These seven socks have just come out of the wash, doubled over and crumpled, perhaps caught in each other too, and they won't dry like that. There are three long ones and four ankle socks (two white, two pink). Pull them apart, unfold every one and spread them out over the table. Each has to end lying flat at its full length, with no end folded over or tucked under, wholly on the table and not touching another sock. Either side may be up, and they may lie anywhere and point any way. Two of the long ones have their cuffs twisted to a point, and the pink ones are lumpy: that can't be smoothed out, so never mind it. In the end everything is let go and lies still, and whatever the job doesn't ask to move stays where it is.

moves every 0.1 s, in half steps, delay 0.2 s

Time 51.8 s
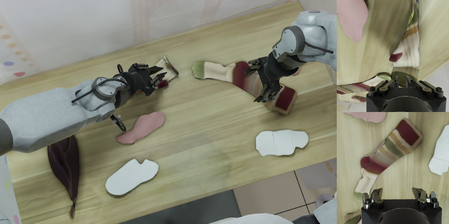C578 R549770333476597490532498405070e609627294 L496784350555571543439499579017e403676275

L528526527
L514522517
L507512509e504524495
L494480499e478504486
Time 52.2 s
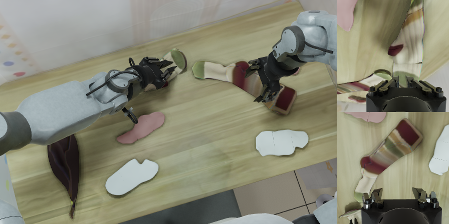C578 R549770333476597490532498405070e609627294 L503787355555571543439499579017e409680278

L485454489
L478436484
L479434478
L490460483
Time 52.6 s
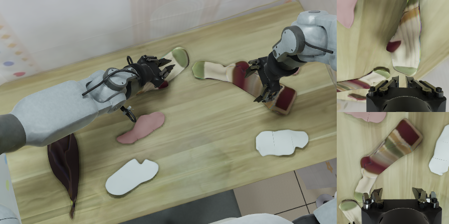C578 R549770333476597490532498405070e609627294 L501784355554572544438499579017e407680276

L501486492
L505500493
hold
hold
